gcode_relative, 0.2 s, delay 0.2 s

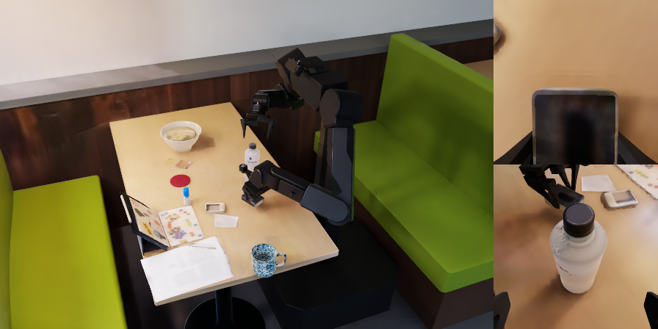R 194 -140 182, 40 70 -59, 87 -50 -1, 99. L 296 95 51, 14 -31 -94, -91 -42 0, 57. Camera 834 1478 1225, -29 -77 -56, -94 35 0

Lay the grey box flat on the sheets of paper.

T2 G91 G1 X-0.1 Y-0.6 Z0.9 A0.0 B0.0 C0.0 S16.2
